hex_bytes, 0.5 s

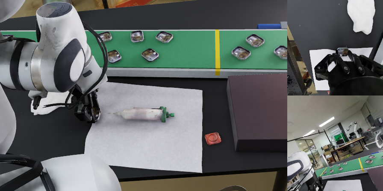R -216 727 565, 0 100 1, 10 -1 99, 46. Camera 748, -8 76 64, 99 11 0

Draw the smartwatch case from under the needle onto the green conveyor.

A9F8D1612800800800EDD
